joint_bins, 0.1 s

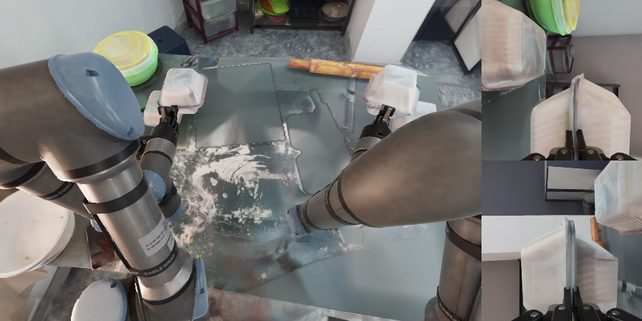R joints -60 -125 -132 65 42 99, 622 -305 200, 94 -31 -15, -14 4 -99, 5. L joints -64 -118 -148 74 75 -87, 539 313 202, 96 17 -21, 20 4 98, 6. Camera 65 -25 781, 49 15 -86, 19 -98 -6

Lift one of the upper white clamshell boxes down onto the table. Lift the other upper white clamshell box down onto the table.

130 128 128 127 127 129 0 129 126 127 130 123 130 0
